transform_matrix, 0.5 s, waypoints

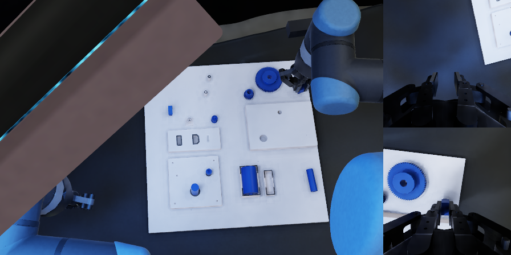R 551 -307 43, 0 0 -100, -14 -99 0, 11. L 407 226 198, 9 -4 -100, -46 -89 0, 27. Camera 186 61 1058, 31 -9 -94, -29 -96 0
right matrix: 0.990 -0.139 -0.002 0.551 -0.139 -0.990 0.004 -0.307 -0.002 -0.003 -1.000 0.043; gripper: 0.011
left matrix: 0.884 -0.459 0.090 0.407 -0.457 -0.888 -0.043 0.226 0.100 -0.003 -0.995 0.198; gripper: 0.027

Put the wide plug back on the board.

right matrix: 0.990 -0.138 -0.002 0.551 -0.138 -0.990 0.004 -0.308 -0.002 -0.004 -1.000 0.042; gripper: 0.027
left matrix: 0.884 -0.460 0.088 0.407 -0.458 -0.888 -0.043 0.226 0.098 -0.003 -0.995 0.198
